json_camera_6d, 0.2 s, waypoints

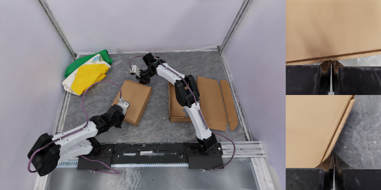R -20 -78 1108, -67 38 63, -5 -88 48, 0. L -132 157 995, 32 -9 94, 87 43 -26, 0. Camera 982, -4 -48 -88
{"right": {"position": [-0.020, -0.078, 1.108], "rotation": [-0.739, -0.291, -0.607, -0.046, -0.877, 0.478], "gripper": 0.000}, "left": {"position": [-0.132, 0.157, 0.995], "rotation": [0.380, -0.901, -0.211, 0.868, 0.426, -0.256], "gripper": 0.000}}

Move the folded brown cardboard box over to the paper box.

{"right": {"position": [-0.018, -0.084, 1.109], "rotation": [-0.748, -0.290, -0.596, -0.047, -0.874, 0.484], "gripper": 0.000}, "left": {"position": [-0.134, 0.161, 0.983], "rotation": [0.371, -0.900, -0.230, 0.862, 0.426, -0.274], "gripper": 0.000}}
